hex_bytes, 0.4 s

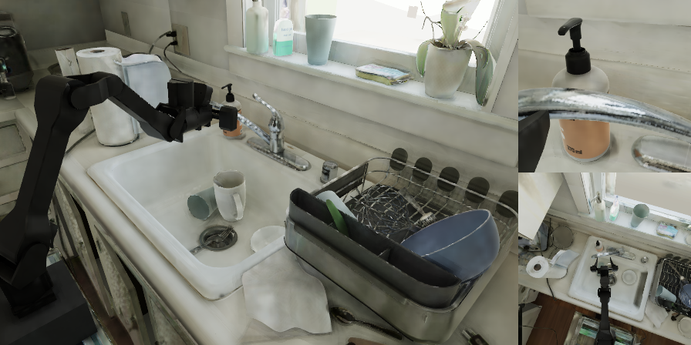R -111 380 964, 45 15 88, 89 0 -46, 86. Camera 533, 0 52 85, 100 0 0

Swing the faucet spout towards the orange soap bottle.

82E7B5908800800800000
